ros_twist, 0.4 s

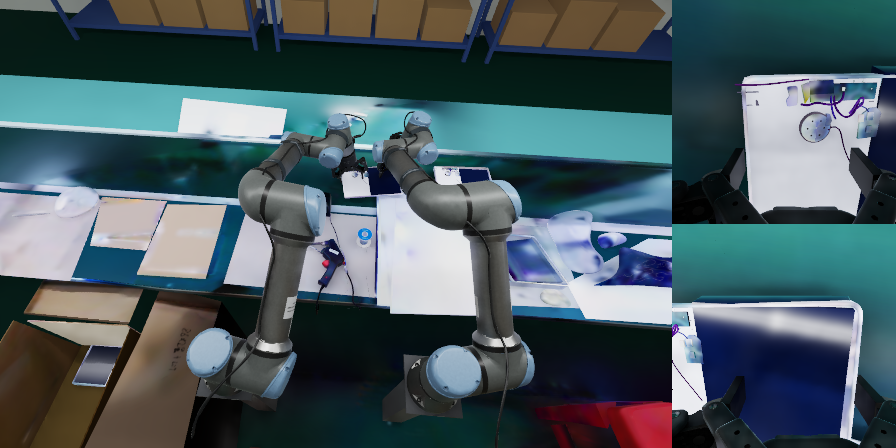R 801 -192 37, -3 22 -98, 14 -96 -22, 88. L 777 -31 37, 3 -22 -98, 16 -96 22, 87. Camera -186 -10 1079, 57 2 -82, 7 -100 2

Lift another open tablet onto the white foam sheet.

right_twist: {linear: {x: -0.038, y: -0.041, z: 0.001}, angular: {x: 0.01, y: 0.01, z: -0.04}}
right_gripper: {position: 0.088}
left_twist: {linear: {x: -0.032, y: -0.038, z: 0.000}, angular: {x: -0.01, y: 0.01, z: -0.04}}
left_gripper: {position: 0.087}
